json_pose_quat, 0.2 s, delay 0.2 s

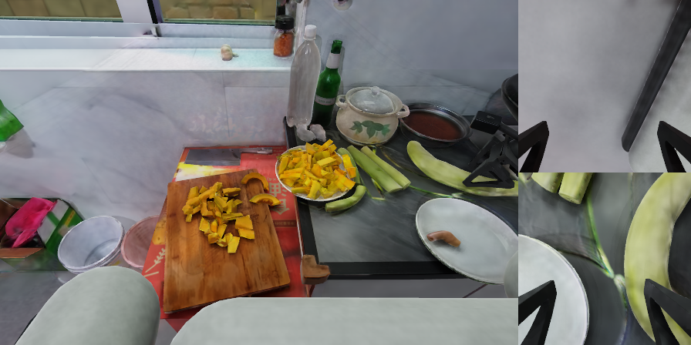R 467 -419 95, 27 35 -90, 78 -62 -1, 70. L 61 380 -385, 0 0 -100, 25 -97 0, 89. Base. Camera 64 61 508, 70 0 -71, 0 -100 0
{"right": {"position": [0.467, -0.419, 0.095], "rotation": [0.102, -0.879, -0.421, -0.200], "gripper": 0.070}, "left": {"position": [0.061, 0.380, -0.385], "rotation": [0.001, -0.992, -0.129, 0.000], "gripper": 0.089}, "base": [0.000, 0.000, 0.000]}

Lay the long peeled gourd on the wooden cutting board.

{"right": {"position": [0.490, -0.431, 0.103], "rotation": [0.093, -0.880, -0.428, -0.182], "gripper": 0.071}, "base": [0.000, 0.000, 0.001]}
